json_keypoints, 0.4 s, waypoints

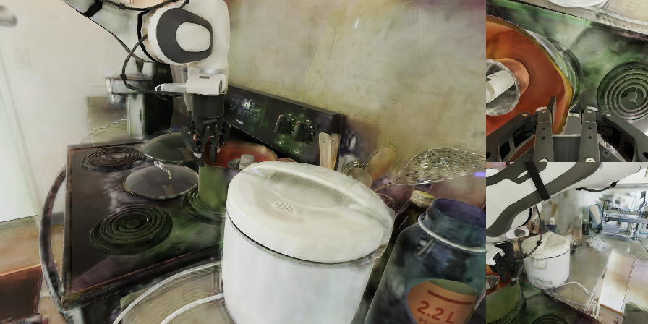R 593 137 142, 0 0 -100, -97 -22 0, 34. Camera 352 -399 392, 50 77 -39, 85 -52 8
{"arm": {"points": [592.7, 137.5, 262.2, 619.5, 143.5, 142.3, 566.9, 131.4, 142.1]}}

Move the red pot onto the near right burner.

{"arm": {"points": [596.8, 138.4, 224.2, 624.1, 144.1, 104.5, 571.6, 132.2, 104.0]}}
